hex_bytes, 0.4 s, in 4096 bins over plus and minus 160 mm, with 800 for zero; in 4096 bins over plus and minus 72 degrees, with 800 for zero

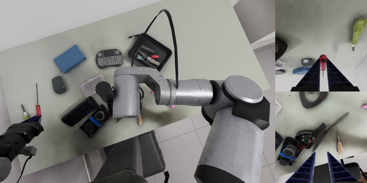R -49 611 -9, -8 99 -9, 99 7 -13, 31. L -463 638 -48, -9 89 45, -100 -6 -7, 17. Camera 702, 0 99 11, 100 0 0

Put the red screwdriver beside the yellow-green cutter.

6F4AA29577787AD6DEB1AAA09E68B07CB8C4686FFF
